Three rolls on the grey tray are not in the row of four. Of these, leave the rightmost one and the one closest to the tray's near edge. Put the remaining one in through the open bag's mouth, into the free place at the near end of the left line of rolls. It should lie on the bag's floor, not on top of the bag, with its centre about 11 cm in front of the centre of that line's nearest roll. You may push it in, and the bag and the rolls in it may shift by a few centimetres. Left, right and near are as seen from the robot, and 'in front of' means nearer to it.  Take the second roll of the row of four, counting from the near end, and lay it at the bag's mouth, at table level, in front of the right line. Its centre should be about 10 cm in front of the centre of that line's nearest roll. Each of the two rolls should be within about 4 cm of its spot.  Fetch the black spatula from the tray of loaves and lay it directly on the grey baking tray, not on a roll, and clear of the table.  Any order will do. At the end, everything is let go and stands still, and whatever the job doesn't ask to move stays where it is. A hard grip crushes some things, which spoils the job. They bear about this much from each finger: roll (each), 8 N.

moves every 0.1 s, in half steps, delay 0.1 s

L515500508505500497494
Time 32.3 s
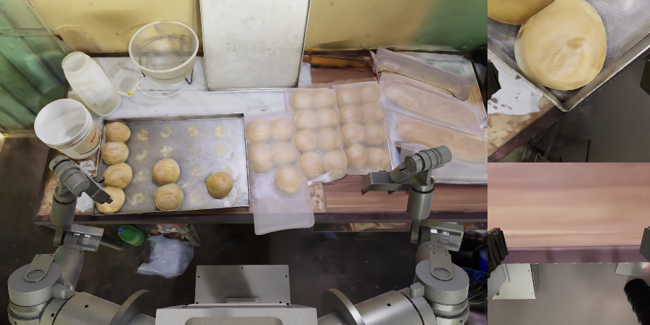C568 R628805340501600503600499501096e655791298 L359804339500600501576501435096e338792296

L529500517510498494494
L554502532516496485500
L574502543523496481500e507510489
L591502551528496478500e514518483
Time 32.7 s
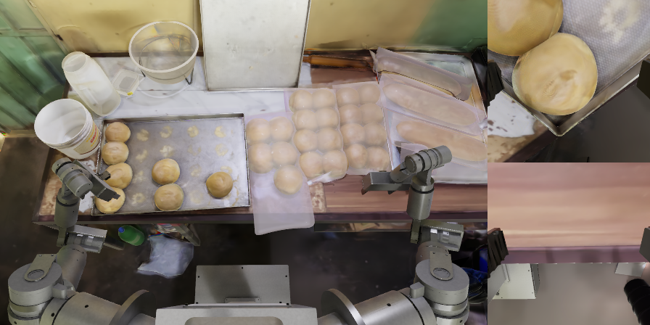C568 R628805340501600503600499501096e655791298 L368804345508599511577501436092e341794295

L598504555530496477500
L604508556531496475500
L604510556531496475500
L600516553530494477500
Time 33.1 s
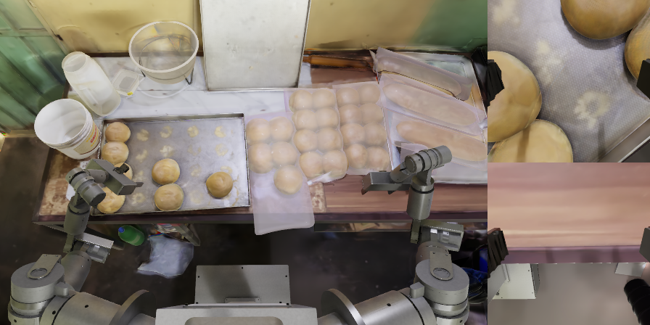C568 R628805340501600503600499501096e655791298 L389804358525590535580501439092e347799288

L598520553530496477500
L584520543524498479500
L567520531518496484500e547530450
L548516522513498489500e541522458
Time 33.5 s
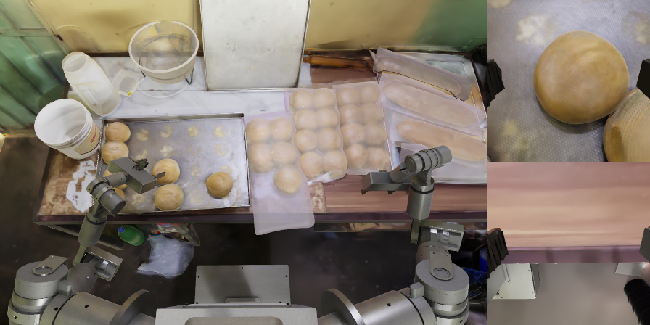C568 R628805340501600503600499501096e655791298 L409808369537575554582501443091e354807277

L530512511508500494500
L513504507
L504504499
hold
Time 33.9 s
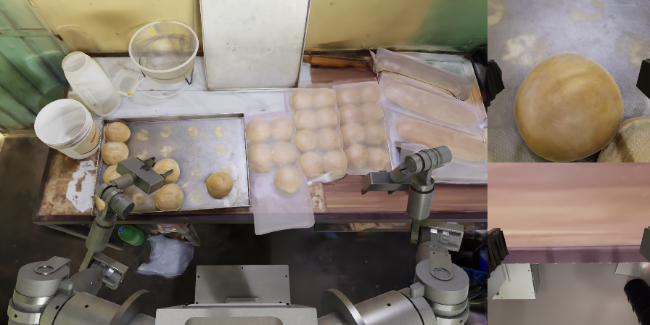C568 R628805340501600503600499501096e655791298 L414810371540571558582500443091e359810272

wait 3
L500516502
L499534504
L499544504
L499546504
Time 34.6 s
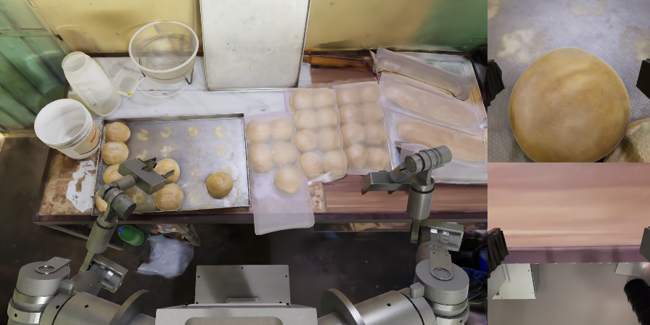C568 R628805340501600503600499501096e655791298 L414815372540570559582501443091e359810269

L500538502
L500528500
L500514500498500500479
L499504498498500500479
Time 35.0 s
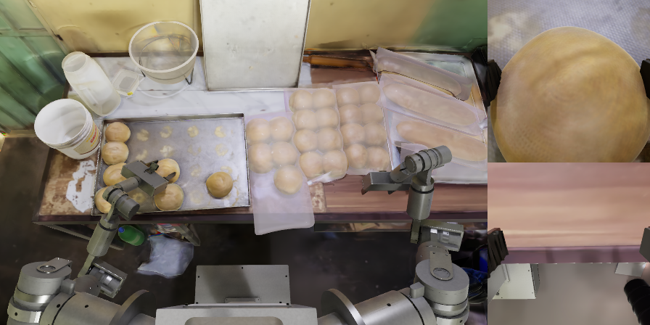C568 R628805340501600503600499501096e655791298 L414822373540571558582500443085e358811265

L500500500500500498492
hold
hold
hold
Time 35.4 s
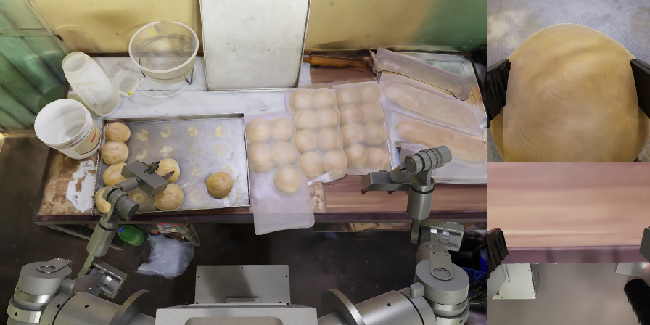C568 R628805340501600503600499501096e655791298 L414822373541570558582500443072e358811266

L500488500
L500476500500498502500
L500456500
L502440500
L501438502
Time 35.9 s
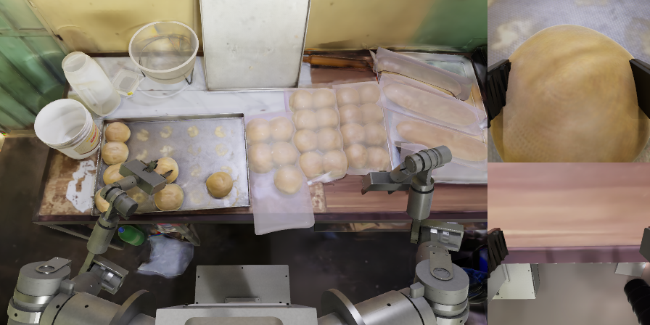C568 R628805340501600503600499501096e655791298 L414815372539571558583500444072e359810270

L501436502
L501450502
L501466504
L500484502
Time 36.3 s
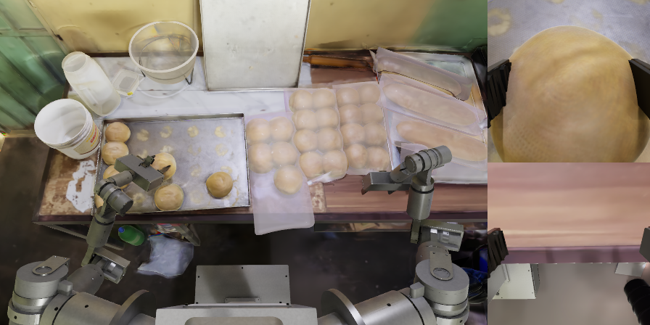C568 R628805340501600503600499501096e655791298 L414804372539571558583500444072e361808277

L500496500e509502498
Le510504494
hold
hold
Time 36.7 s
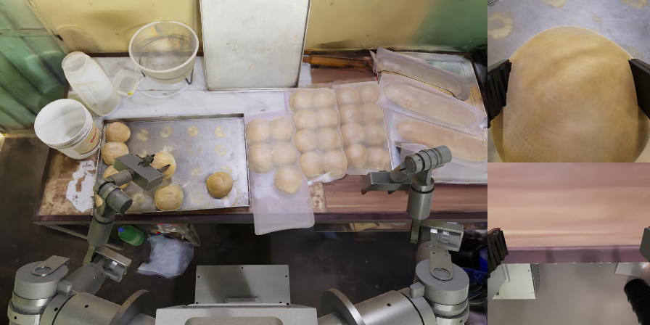C568 R628805340501600503600499501096e655791298 L414803372539571558583500444072e363808278

hold
L517500496
L535500490500496500500
L565500477500492498500
L594500467500490498500
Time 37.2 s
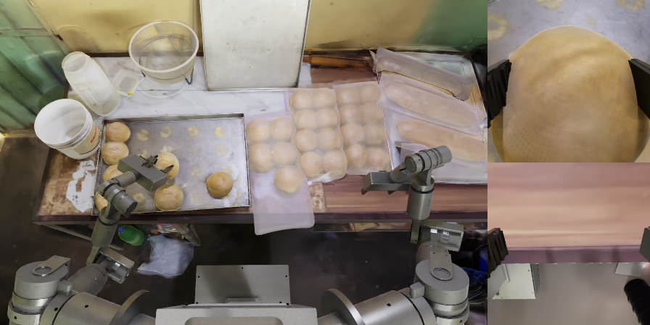C568 R628805340501600503600499501096e655791298 L420803371538571559584500446072e368808277

L612502461500488500500
L619502459500486500500e611502465
L624500456500486500500e613496459
L624500456500486500500
